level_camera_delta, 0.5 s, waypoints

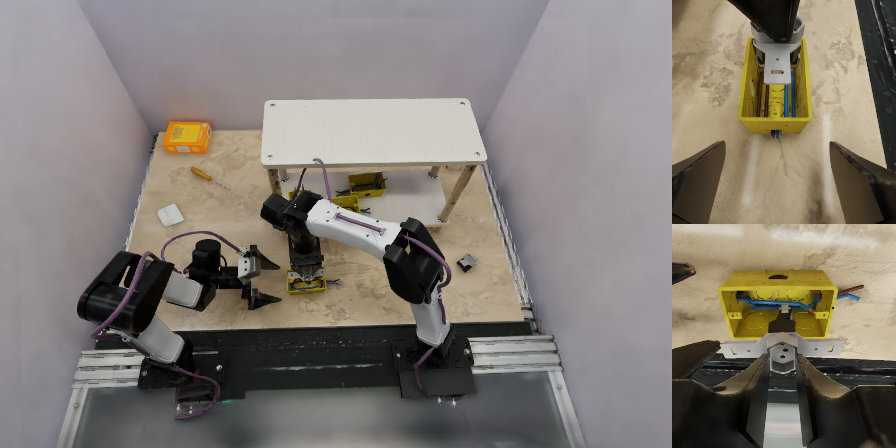R -50 879 373, -1 100 8, 99 0 11, 22. L -133 936 360, 97 23 12, 13 -2 -99, 86. Camera 983, 2 87 50, 100 -3 0

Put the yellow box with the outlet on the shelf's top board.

R503500500500500499478 L515494512504499497500
